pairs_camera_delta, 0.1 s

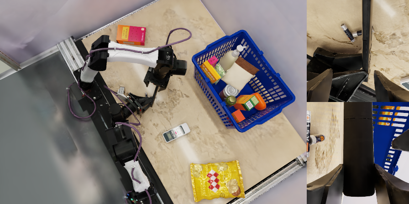R -14 -8 1161, 74 -62 27, 1 -38 -92, 38. L 2 -75 1115, -14 21 97, 93 36 5, 52. Camera 1184, -1 -24 -97

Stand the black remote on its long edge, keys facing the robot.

R: position x=-6 y=-17 z=-28 rotation rx=+9.5 ry=-3.0 rz=+0.9 grip=-38 | L: position x=+9 y=+3 z=+10 rotation rx=+0.0 ry=+2.3 rz=-0.6 grip=-1
